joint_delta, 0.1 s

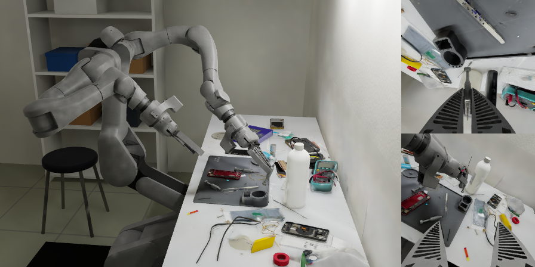R joints -139 -61 64 -166 115 -63 -56, 361 -272 205, 74 0 -67, 31 -89 33, 119. L joints -21 7 135 -98 33 22 -25, 622 -189 112, 62 -48 -62, 41 87 -27, 13. Camera 524 -1771 824, -9 93 -34, 100 10 0

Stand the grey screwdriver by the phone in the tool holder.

L496442547521572522556495
